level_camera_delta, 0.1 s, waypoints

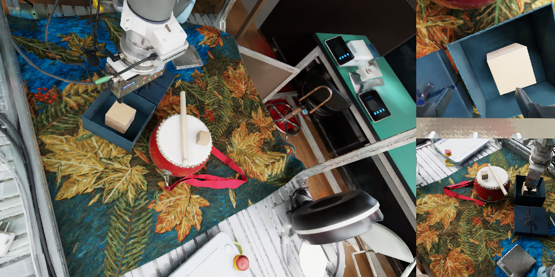R 11 558 383, 0 100 0, -67 0 -74, 78. Camera 668, 36 83 43, 92 -40 0

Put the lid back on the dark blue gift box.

R525512571500574500501
